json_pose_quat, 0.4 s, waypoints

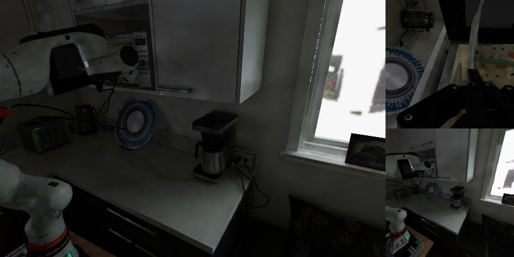R 459 101 624, 42 88 -19, 9 17 98, 1. Camera -235 -739 710, 82 45 -36, 47 -88 -2
{"arm": {"position": [0.459, 0.101, 0.624], "rotation": [0.139, 0.173, 0.752, 0.620], "gripper": 0.001}}

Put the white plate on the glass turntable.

{"arm": {"position": [0.508, 0.135, 0.624], "rotation": [0.177, 0.223, 0.739, 0.611], "gripper": 0.000}}
